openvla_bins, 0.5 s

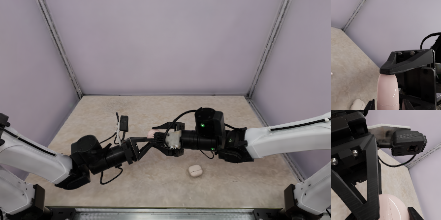R -31 89 541, -92 -1 39, 6 -99 12, 49. L -48 103 540, 91 -34 25, 24 -8 -97, 29. Camera 642, -1 -77 -64

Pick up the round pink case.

128 128 128 130 128 128 123 128 128 129 129 127 129 22
